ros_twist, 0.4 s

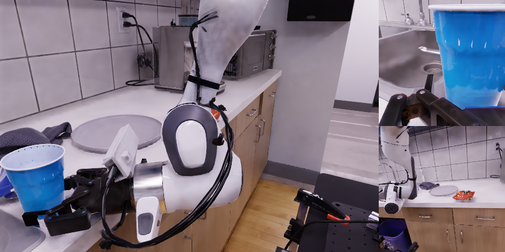R 589 251 34, 82 56 -9, 56 -83 -1, 87. Camera 177 443 317, 48 -80 -36, -86 -51 0

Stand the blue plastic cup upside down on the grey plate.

twist: {linear: {x: 0.000, y: -0.001, z: 0.001}, angular: {x: 0.00, y: 0.00, z: 0.00}}
gripper: {position: 0.087}
